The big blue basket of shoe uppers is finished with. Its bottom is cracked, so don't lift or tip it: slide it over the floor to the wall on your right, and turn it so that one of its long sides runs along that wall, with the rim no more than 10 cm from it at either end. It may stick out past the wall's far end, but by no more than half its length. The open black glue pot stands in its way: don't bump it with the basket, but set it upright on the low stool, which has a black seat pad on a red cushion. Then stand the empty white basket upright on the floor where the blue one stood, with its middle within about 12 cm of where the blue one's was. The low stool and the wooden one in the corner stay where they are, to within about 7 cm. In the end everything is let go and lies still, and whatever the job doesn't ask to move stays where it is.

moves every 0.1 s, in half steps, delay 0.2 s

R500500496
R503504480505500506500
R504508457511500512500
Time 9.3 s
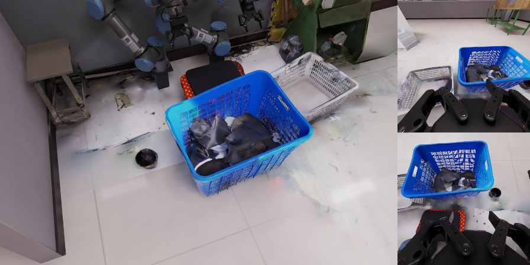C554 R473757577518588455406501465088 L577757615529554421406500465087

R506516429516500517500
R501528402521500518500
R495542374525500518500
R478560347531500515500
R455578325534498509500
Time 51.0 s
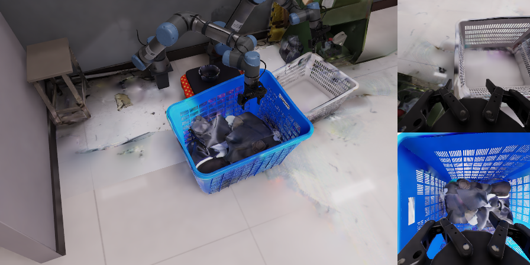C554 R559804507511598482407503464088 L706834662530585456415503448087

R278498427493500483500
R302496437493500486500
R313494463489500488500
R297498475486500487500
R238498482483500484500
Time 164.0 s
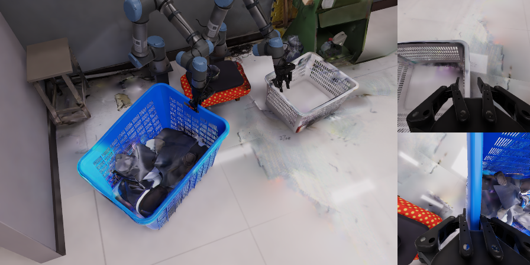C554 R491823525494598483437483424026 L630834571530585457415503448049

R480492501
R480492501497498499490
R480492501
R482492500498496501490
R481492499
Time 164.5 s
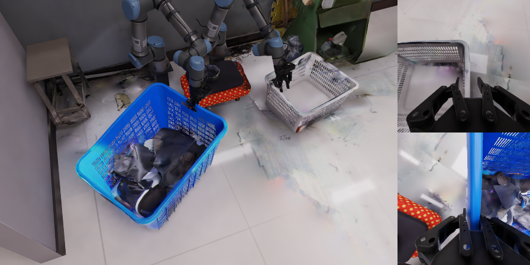C554 R488823527495598483439483423026 L630834571530585457415503448049

R480492501
R480494501499498498490
R482492500
R481492499
R480492501498498501490
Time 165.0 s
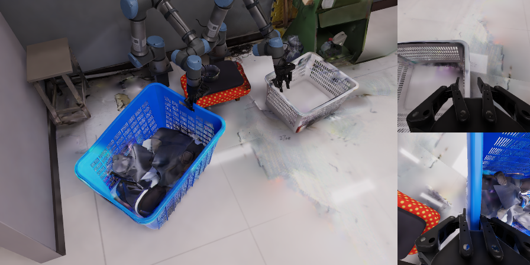C554 R485823528495598483440483421026 L630834571530585457415503448049

R480494501
R482494500
R481494499497498499490
R481492499
R479492500
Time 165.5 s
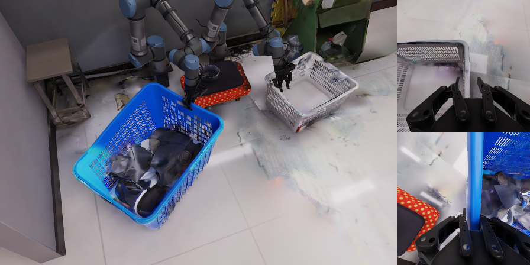C554 R481823529495598483442484420026 L630834571530585457415503448049

R482492500498498501490
R480492501
R482492500498496501490
R480494501
R481494499
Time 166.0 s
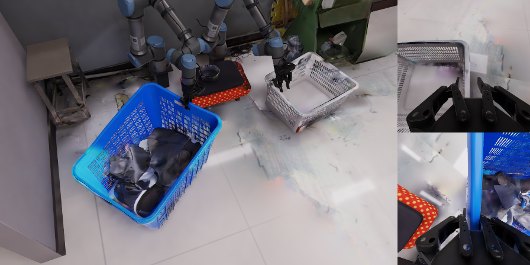C554 R478823530496598483444483419026 L630834571530585457415503448049

R481494499497498499490
R481492499
R481492499
R481492499497498499490
R481492499
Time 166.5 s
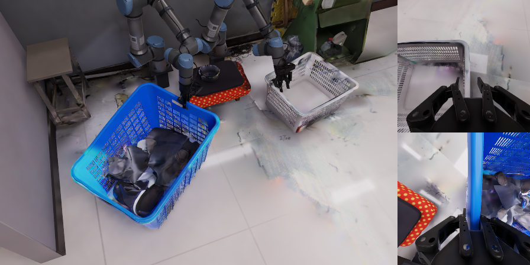C554 R474823531496598483446483418026 L630834571530585457415503448049

R480492501
R482492500497498499490
R482494500
R483492498498496501490
R481492499
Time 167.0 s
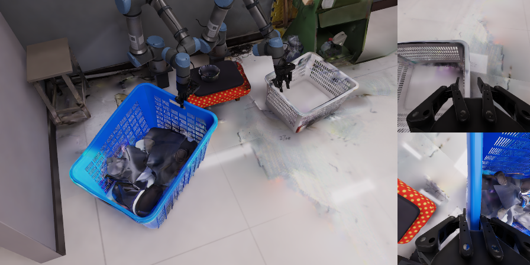C554 R471823533497598482447483417026 L630834571530585457415503448049

R481492499
R481492499497498499490
R481494499
R481494499
R481494499497498499490
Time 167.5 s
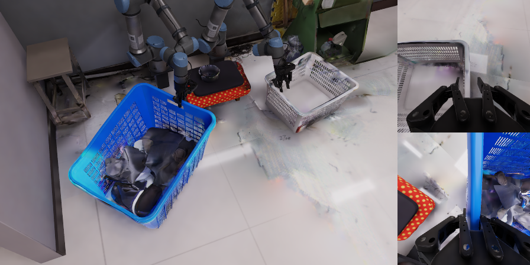C554 R467823533497598483449483415026 L630834571530585457415503448049

R481492499
R481492499
R483492498497498499490
R481492499
R481492499498496501490
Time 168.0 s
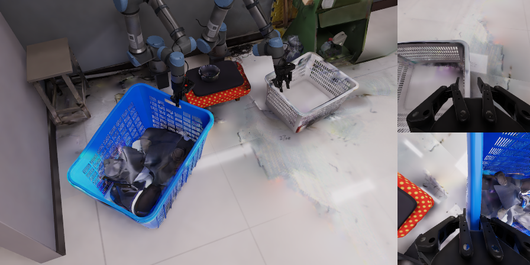C554 R464823534497598482451483415026 L630834571530585457415503448049

R481492499
R481494499
R481494499497498499490
R483494498
R483492498
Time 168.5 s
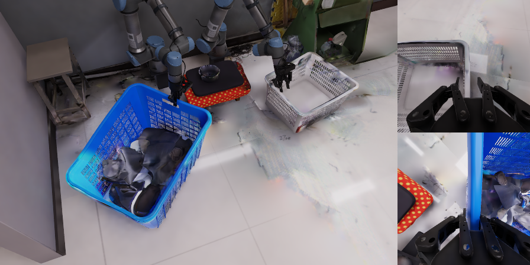C554 R460823535497598483453483413026 L630834571530585457415503448049

R489492497
R487492498497498499490
R487492498
R487492498
R489492497
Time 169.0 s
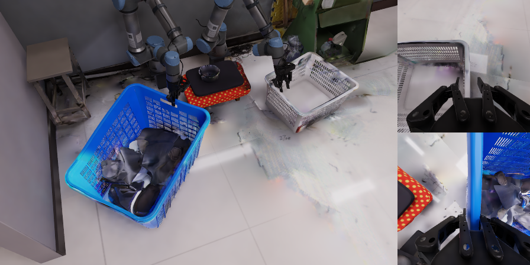C554 R458823536498598482454483413026 L630834571530585457415503448049

R489494497498498501490
R487494498
R491494496
R491492496
R491492496
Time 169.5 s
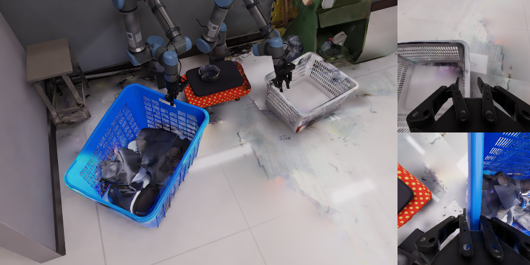C554 R456823536498598483456483412026 L630834571530585457415503448049

R489492497
R489494497497498499490
R491492496
R493492495
R494492497
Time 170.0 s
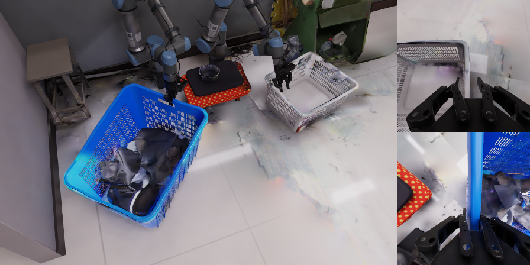C554 R454823537498598483456483412026 L630834571530585457415503448049

R494492497
R491494496
R493492495
R491494496
R494492497497498499490
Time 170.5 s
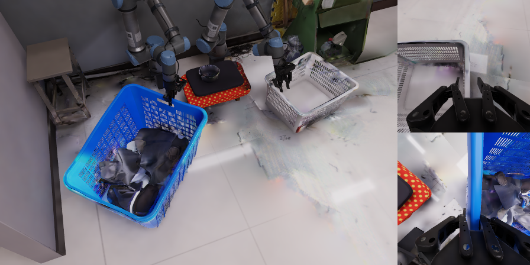C554 R453823537498598482457483411026 L630834571530585457415503448049

R491492496
R493492495
R495492496
R497494495
R497492495
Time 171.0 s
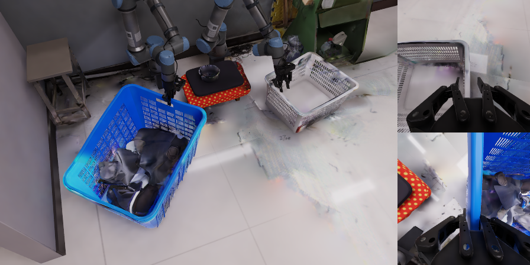C554 R452823537499598482458484411026 L630834571530585457415503448049

R497492495
R497492495
R497492495
R497492495
R497492495
R497492495
R497492495
R497492495
R497494495
R499494494
R495494496 L500512500500500500514
R494494497 L500524500500500500514
R492494497 L501534502500500500514
R491492496 L501536502
R491492496 L501532502
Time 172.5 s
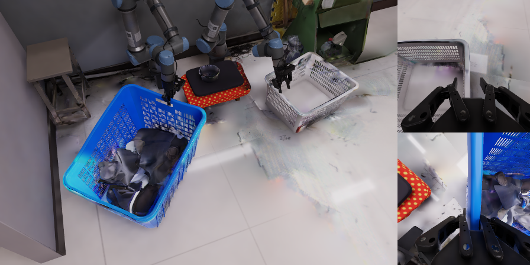C554 R451823537499598482458484411026 L631836571530585457415504448061

R487492498498498501490 L500532500
R486494499 L501532502
R481494499498496501490 L501534502
R481494499 L501534502
R480492497 L500534500
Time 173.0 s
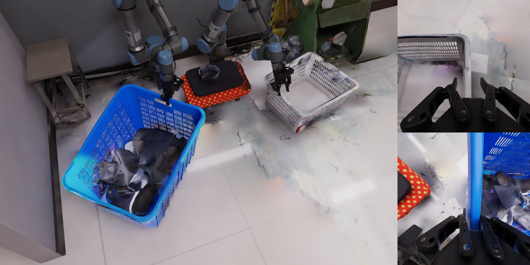C554 R449823538498598483459484410026 L631844571530585457415504447063

R483492498497498499490 L500536500
R482492496 L500534500
R485492497 L501530502
R486492496 L501522502
R489494497497498499490 L501518502
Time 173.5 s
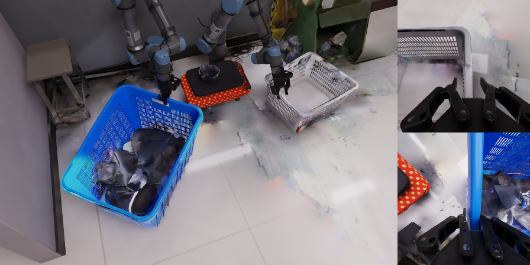C554 R445823538499598483461484410026 L631851571530585457415504447063

R487494498 L500516500500500500486
R485492497 L500516500500500500486
R482492496497498499490 L500510500500500500460
R482492496 L500506500500500500460
R483494498497496499490 L500502500500500500460
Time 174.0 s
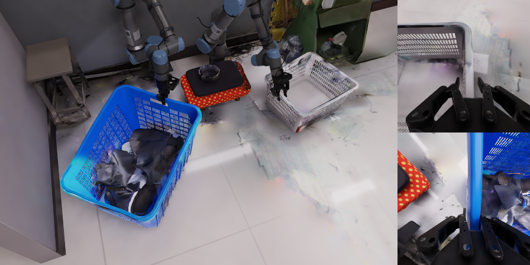C554 R443823539499598483462484409026 L631855572530585457415504447049

R483492498 L500502500500500500467
R482492496 L498502501500502500477
R482492496498498501490 L498502501500502500477
R482492496 L498502501500500500477
R500500500500500500490 L500500500
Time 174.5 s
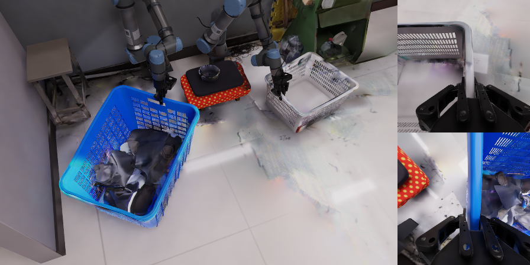C554 R439823539500598483464484408026 L631855572530585457415504448023

R500500500
R518504500
R522500500
R532496497
R537496497
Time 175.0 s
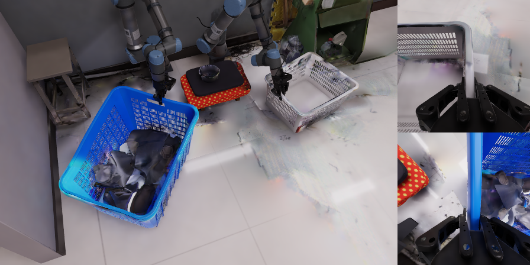C554 R439824540499599483464484408026 L631855572530585457415504447023

R541494492
R526496493
R532492492
R525494491
R528492490
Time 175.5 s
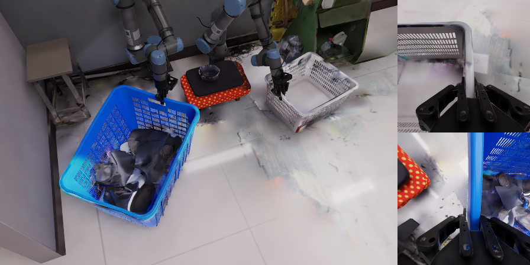C554 R441825540499599484463484408025 L631855572530585457415504447023

R503496494
R502492495
R502492495
R502494495
R502494495
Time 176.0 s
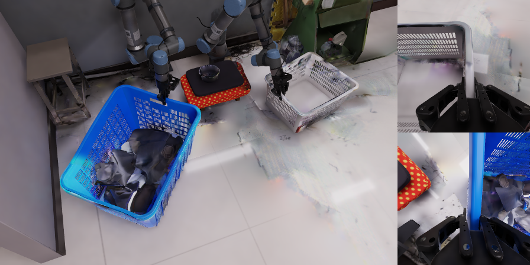C554 R444825540500599483464484408025 L631855572530585457415504447023

R502494495500500500522
R502494495500500500522
R502494495500500500522
R502498499498500501514
hold
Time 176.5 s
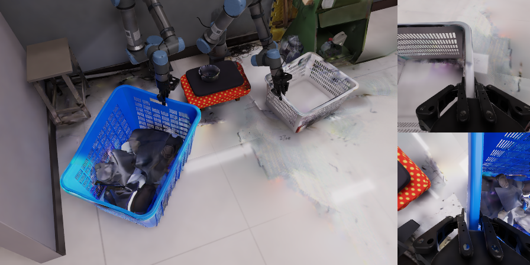C554 R444824539500599484464485408040 L631855572530585457415504447023

hold
hold
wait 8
R488500504 L497488499
R480500508499502498500 L495478496500502500490
R471502513 L490478489
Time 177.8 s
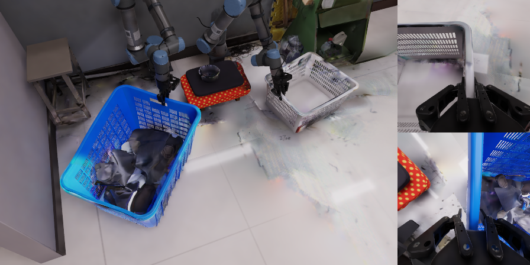C554 R444824539499599483464484408047 L631855572530585457415504447023

R471504513 L488484481
R469504514500502500500 L486490478
R474502511 L490492481499498498490
R476502510 L489494479
R476504510499502498500 L485494476
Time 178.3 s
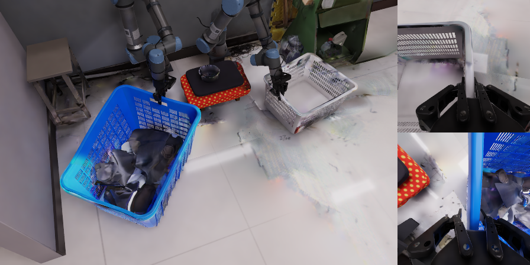C554 R438824542500598482463484409047 L629853570530585457415503448023

R473504512 L483494473497498499490
R483502507499502498460 L482496474
R492500502500500500460 L482496474499496498490
R500502500500500500460 L479496473
R498502501500500500471 L481494472
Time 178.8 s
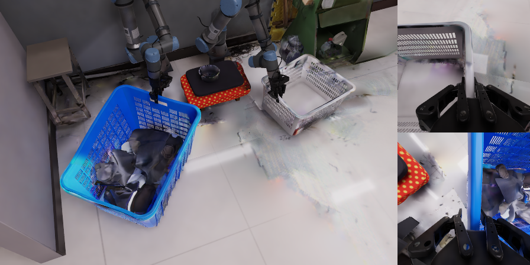C554 R433825544500598482461483409038 L625853564531585457416503446023

R498502501500500500475 L481496472
R498502501500500500475 L481496472498498501490
R498502501500500500475 L481496472
L483496475
R497498499 L481496476499498498490
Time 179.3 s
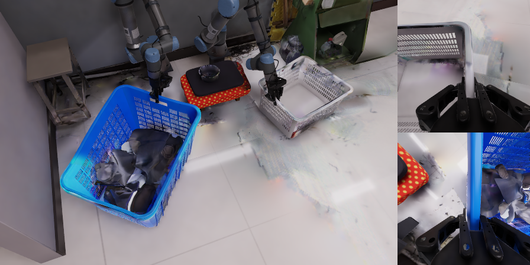C554 R433824544500598481461483409026 L620853559531585458416503445023

R496496497 L480496474
R495492496 L479494473
R496490493 L481494472
R497488490 L479496473500498500490
R497486490 L479496473
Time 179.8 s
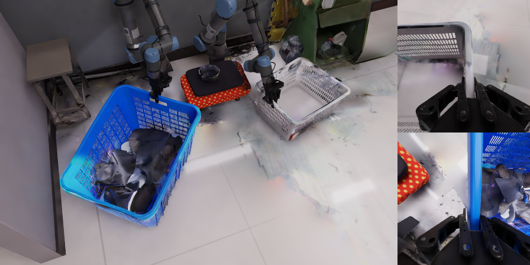C554 R433824544500598482461484409026 L615853553532585458417503444023

R497486490 L480496474
R492490493 L481496476499498498490
R487492493 L480496474
R486494494498498501490 L479494473
R486494494 L479494473
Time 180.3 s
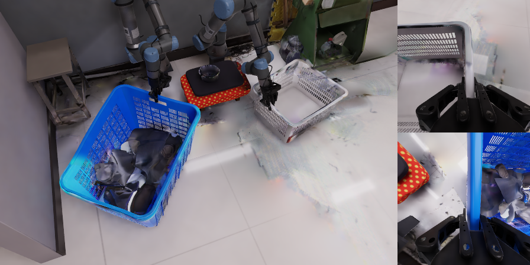C554 R432823544500598483461484409026 L610853548532585459418504443023

R486494494 L479496473
R486494494497498499490 L479496473497498499490
R486494494 L479496473
R486494494 L478494475
R486494494497498499490 L480494474
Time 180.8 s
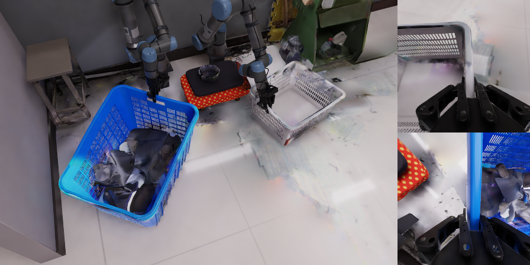C554 R429823544500599483463484408026 L605853543533585459419504442023

R486494494 L478494475500498500490
R484494495 L478496475
R484494495498498501490 L478496475
R484494495 L477496474
R484494495 L477496474
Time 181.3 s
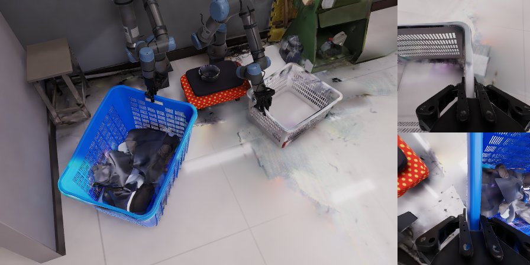C554 R426823544501599483464484408026 L600853538533585459419503441023

R486494494497498499490 L477496474
R486494494 L481496476
R487494493 L478494475
R486494494496498500490 L478494475499498498490
R483494493 L477494474
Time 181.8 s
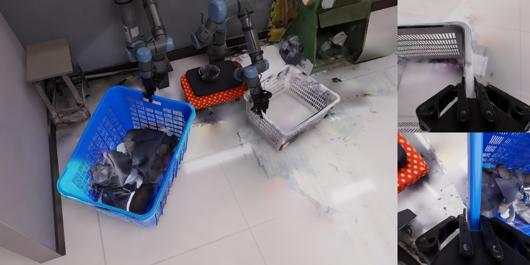C554 R423823544501599483466485407026 L594853533533585459419503441023

R483494493 L477496474
R483494493498498501490 L478496475
R485494492 L475496475
R485494492 L476494476
R487494493497498499490 L478494475
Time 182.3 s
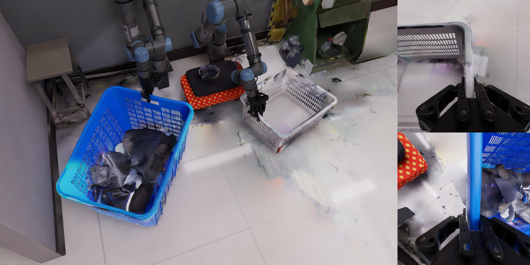C554 R420823544501598482467484407026 L590853528534585460420504440023

R485494492 L478494475
R485494492 L478496475
R485494492497498499490 L475496475498498501490
R485494492 L476496476
R485494492498496501490 L475496475
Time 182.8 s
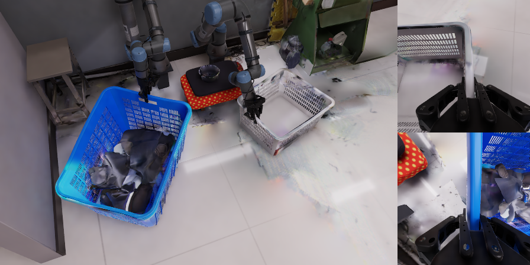C554 R417823544502598483469484406026 L584853523534585460420504440023

R485494492 L476496476
R485494492 L475494475
R486494491 L476494476
R486494491497498499490 L476494476
R486494491 L477496478
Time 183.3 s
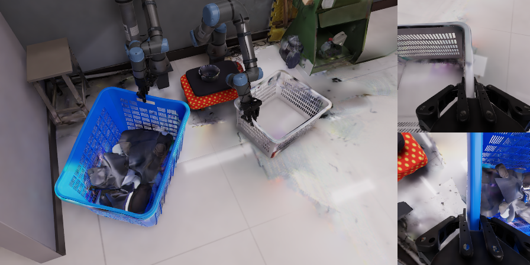C554 R414823544502599483471484406026 L578853518534585460420503440023

R485494492 L474496477
R485494490497498499490 L476496476
R484494490 L475494475
R485494490497496499490 L475494475
R500500500500500500490 L500500500
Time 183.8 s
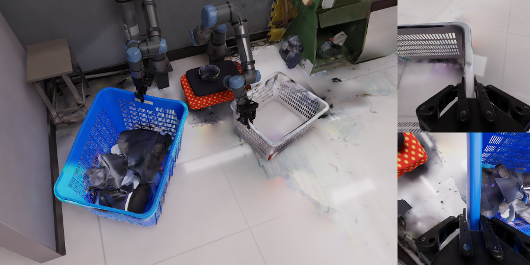C554 R411823545502599483472485405026 L572853513534585460420503440023

R500500500500500500490 L500500500
R516500501 L504500503
R524500499 L495492491
R533500498 L501494497
R544500497 L501494497
